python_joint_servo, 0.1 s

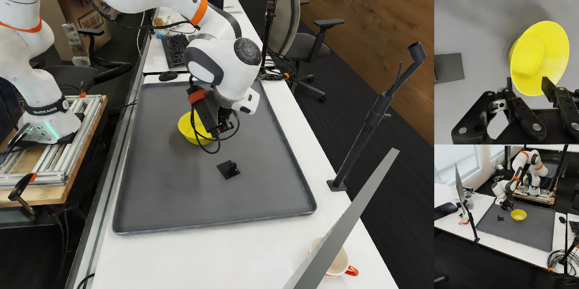R joints -21 36 1 -90 18 107 -53, 598 -139 141, -20 39 -90, -39 81 44, 48. Camera 561 -776 674, 5 70 -71, 100 -8 0
arm.servo_j([-0.365, 0.635, 0.019, -1.569, 0.313, 1.861, -0.922])
arm.gripper.move(0.048)

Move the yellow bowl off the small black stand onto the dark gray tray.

arm.servo_j([-0.361, 0.625, 0.016, -1.580, 0.313, 1.865, -0.922])
